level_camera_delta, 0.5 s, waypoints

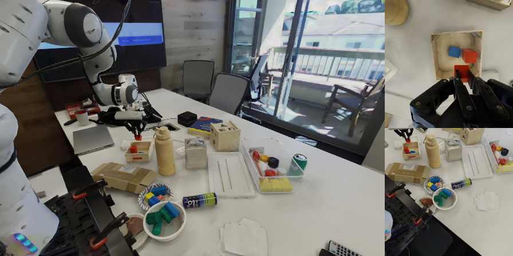R -327 524 935, 0 100 0, -100 0 5, 19. Camera 655, -1 46 89, 100 2 0

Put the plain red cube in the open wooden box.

R501510514501492500482
